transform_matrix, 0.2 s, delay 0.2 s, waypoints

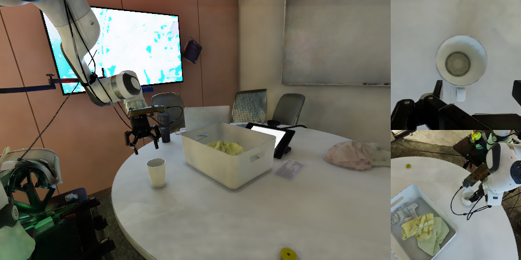R 446 206 148, 0 -37 -93, -100 -6 2, 88. Camera 225 -549 473, 50 81 -30, 84 -54 -6
matrix: 0.063 -0.998 0.002 0.446 -0.928 -0.059 -0.367 0.206 0.367 0.021 -0.930 0.148; gripper: 0.088

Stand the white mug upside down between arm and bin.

matrix: 0.017 -1.000 0.021 0.460 -0.761 -0.027 -0.648 0.219 0.648 -0.005 -0.762 0.132
